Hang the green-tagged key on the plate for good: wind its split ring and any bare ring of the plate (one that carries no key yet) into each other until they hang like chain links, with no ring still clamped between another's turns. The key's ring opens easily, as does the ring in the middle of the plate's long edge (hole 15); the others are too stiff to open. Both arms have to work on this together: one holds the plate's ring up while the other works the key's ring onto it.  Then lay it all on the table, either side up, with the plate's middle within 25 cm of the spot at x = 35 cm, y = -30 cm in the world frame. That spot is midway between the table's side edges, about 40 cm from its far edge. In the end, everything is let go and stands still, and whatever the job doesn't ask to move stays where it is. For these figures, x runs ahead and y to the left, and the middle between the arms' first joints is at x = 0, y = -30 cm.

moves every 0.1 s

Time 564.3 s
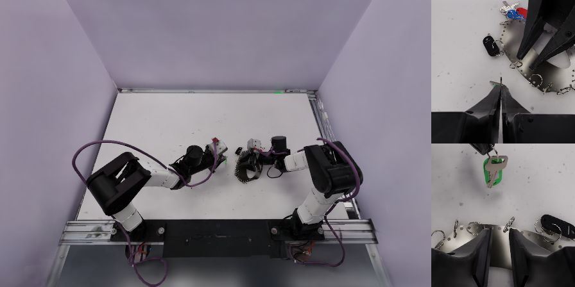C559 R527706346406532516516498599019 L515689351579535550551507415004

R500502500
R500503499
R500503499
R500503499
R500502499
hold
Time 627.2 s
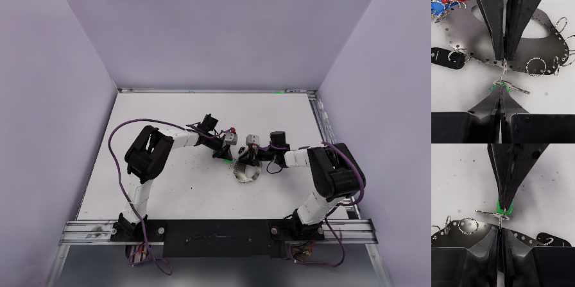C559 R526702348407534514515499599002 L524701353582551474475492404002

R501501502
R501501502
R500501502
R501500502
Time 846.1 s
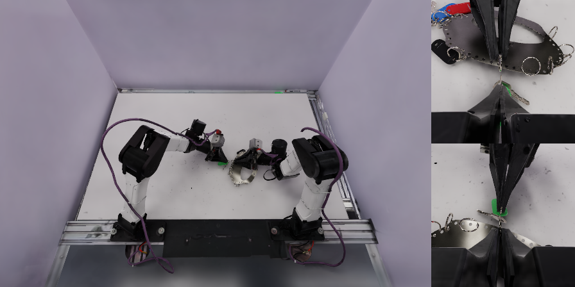C559 R521701346402512514514498599002 L517700351590533472472494404002

hold
hold
hold
R500501498
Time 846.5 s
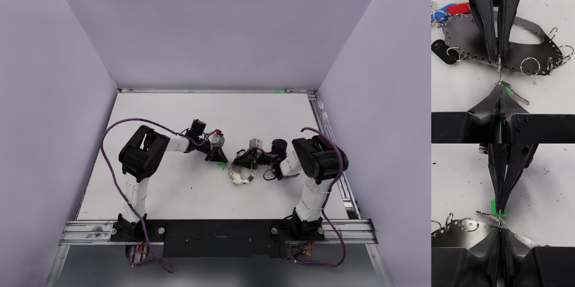C559 R521701346402512514514498599002 L517700351590533472472494404002

R500501498
R501501499
R503501500
R503501500
R503501500
R502501499
R502501499
R502501499
R503501500
R502501499
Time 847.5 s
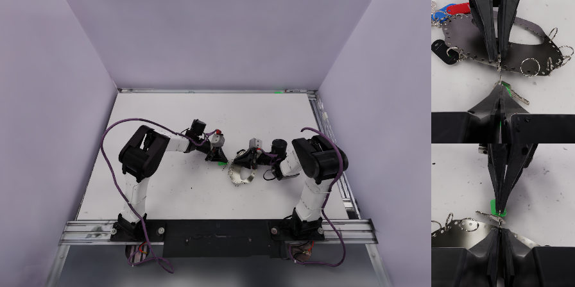C559 R521701346402512514514498599002 L517700351590533472472494404002

R501501498
hold
hold
hold
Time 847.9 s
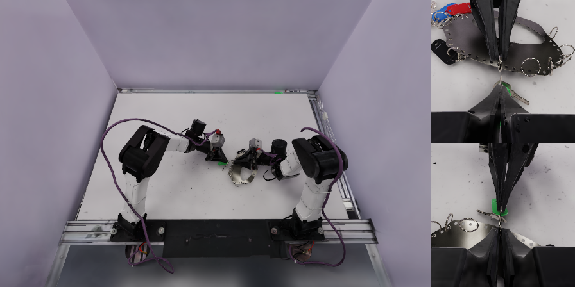C559 R521702346402512514514500599002 L517700351590533472472494404002

hold
hold
hold
hold
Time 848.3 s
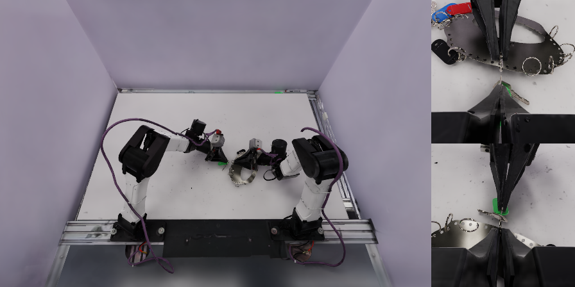C559 R521702346402512514514500599002 L517700351590533472472494404002

hold
R501499502
R502499503501501500499
R502499503
R501499502
hold
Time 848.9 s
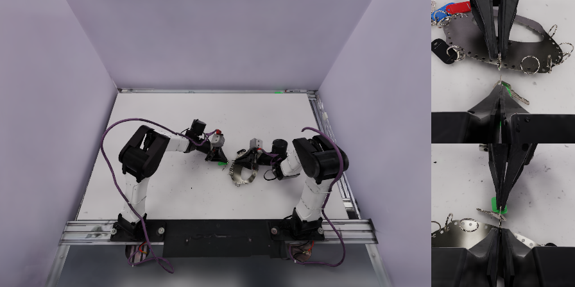C559 R522702346402512514514499599002 L517700351590533472472494404002

hold
hold
R501499502
R502499503501502500499
R502499503
R502499503
R501499502
R501499502
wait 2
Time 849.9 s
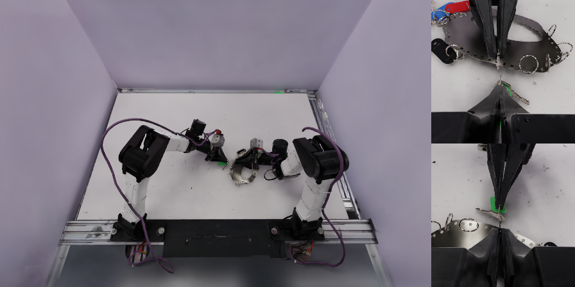C559 R522702346402512515515499599002 L517700351590533472472494404002

hold
hold
hold
hold
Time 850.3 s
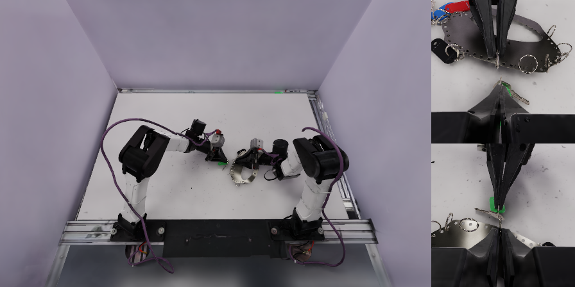C559 R522702347402512515515498599002 L517700351590533472472494404002

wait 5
R499500499
R497500498499499500499
R498500498
R497500498
R498500498
R498500498
R498500498
R497500498
R498500498
hold
R498500498
R497500498499498500499
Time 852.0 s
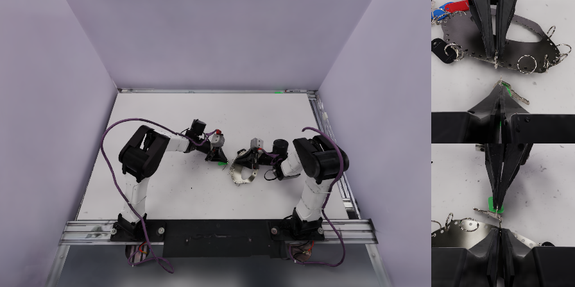C559 R522702347402512516516498599002 L517700351590533472472494404002

R497500498
R497500498
R497500498
R497500498
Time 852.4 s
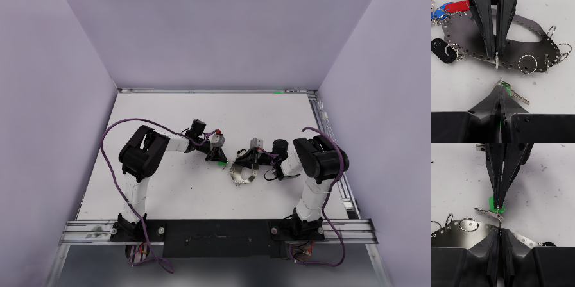C559 R522702347402512516516499599002 L517700351590533472472494404002

R498500499
hold
hold
hold
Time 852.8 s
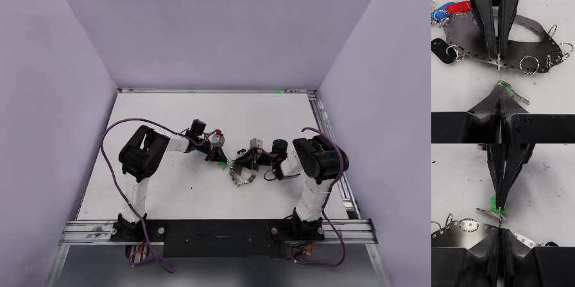C559 R522702346402513515515500599002 L517700351590533472472494404002

hold
hold
hold
hold
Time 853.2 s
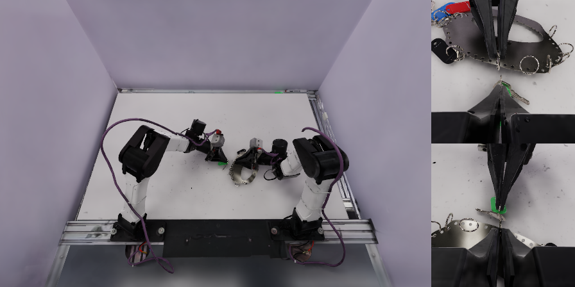C559 R522702346402512514515500599002 L517700351590533472472494404002

hold
hold
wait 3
R498500499502500500499
R497500499503499500499
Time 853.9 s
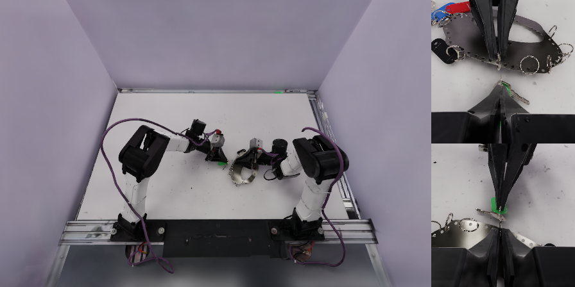C559 R522702346402512514514499599002 L517700351590533472472494404002

R497500499503499500499
R498500499
hold
hold
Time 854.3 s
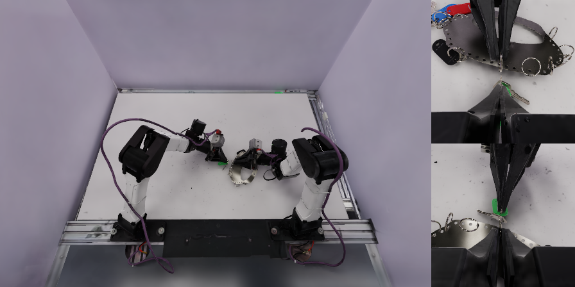C559 R521701346402512513513497599002 L517700351590533472472494404002

hold
hold
hold
R500502499
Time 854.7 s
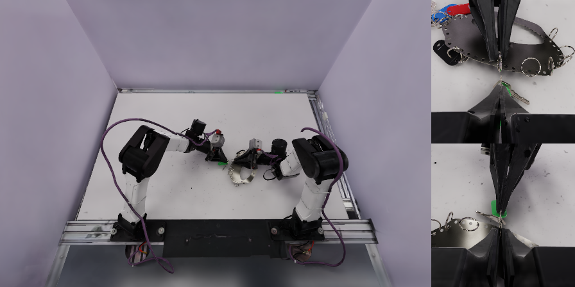C559 R521701346402512513513496599002 L517700351590533472472494404002

R500503499
R500503499
R501503499
R501503499
R501503499
R501503498498501500499
R501503498496501500499
R501502498496501500499
R500501499497501500499
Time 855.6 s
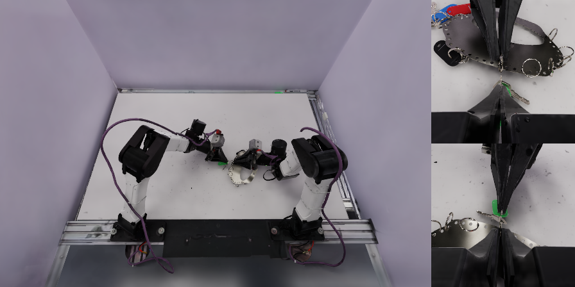C559 R521701346402512513513496599002 L517700351590533472472494404002

R500501499497501500499
hold
hold
hold
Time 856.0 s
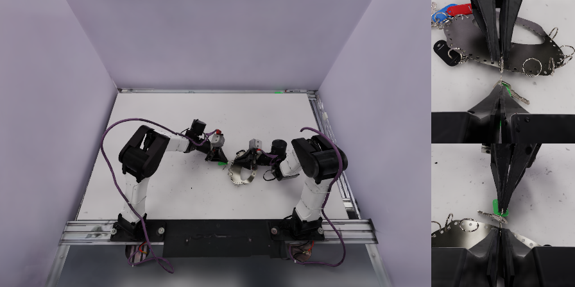C559 R521702346402512514513498599002 L517700351590533472472494404002

hold
hold
hold
hold
hold
R500500500
R500500501502499500499
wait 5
